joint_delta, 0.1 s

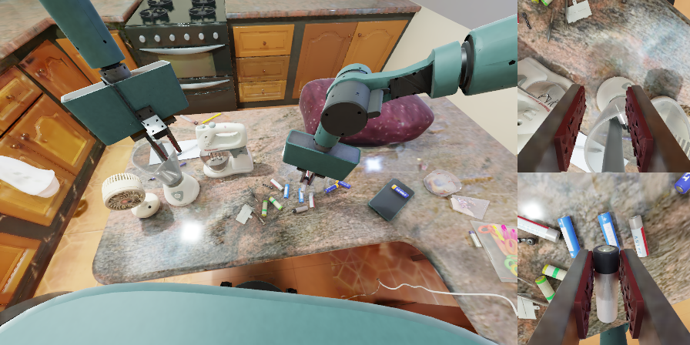R joints 33 94 142 84 121 -56 -91, 478 -108 100, 1 1 -100, -30 -95 -1, 14. L joints -58 64 19 -98 -144 84 68, 436 214 240, -15 -18 -97, -75 66 -1, 24. Base. Head 5 57. Camera 212 7 523, 55 4 -84, 9 -100 1

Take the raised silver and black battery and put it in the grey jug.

R538540486499562511658486 L532470503461455397407508 B500500500
